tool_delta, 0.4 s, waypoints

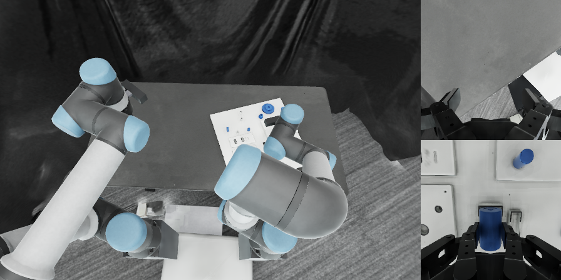R 268 990 459, 0 100 0, 96 0 27, 30. L -290 736 427, -1 100 1, 75 1 -66, 85. Camera 1046, -2 89 46, 100 2 0

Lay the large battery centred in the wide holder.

R500500504500500500470 L500500500
